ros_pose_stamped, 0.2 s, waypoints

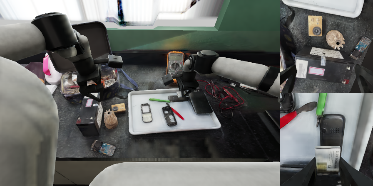R 521 -150 52, -2 -1 -100, 99 11 -2, 33. L 413 201 177, 1 -17 -99, -97 -25 4, 89. Base. Camera 66 59 523, 69 -1 -72, 0 -100 1
right_pose: {position: {x: 0.5205, y: -0.1503, z: 0.0515}, orientation: {x: -0.668, y: -0.744, z: 0.010, w: 0.002}}
right_gripper: {position: 0.0330}
left_pose: {position: {x: 0.4129, y: 0.2007, z: 0.1774}, orientation: {x: 0.788, y: -0.609, z: 0.055, w: 0.067}}
left_gripper: {position: 0.0890}
base: {forward: 0.0000, left: 0.0000, turn_left: 0.000}

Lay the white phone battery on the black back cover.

right_pose: {position: {x: 0.5229, y: -0.1464, z: 0.0511}, orientation: {x: -0.668, y: -0.744, z: 0.006, w: 0.002}}
right_gripper: {position: 0.0300}
left_pose: {position: {x: 0.4126, y: 0.2006, z: 0.1772}, orientation: {x: 0.788, y: -0.609, z: 0.055, w: 0.067}}
left_gripper: {position: 0.0896}
base: {forward: -0.0001, left: 0.0002, turn_left: 0.000}
